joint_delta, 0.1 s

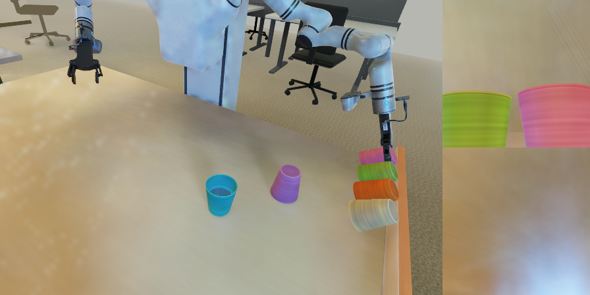R joints 28 46 -155 -118 -32 8 -75, 354 -157 172, 56 56 -62, -71 71 1, 64. L joints 18 -82 42 54 137 64 -18, 44 766 80, 15 45 -88, -99 10 -11, 59. Camera 852 616 513, -73 -37 -58, -50 86 8

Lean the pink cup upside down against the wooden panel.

R500500500500500500500501 L496502501493500496504490
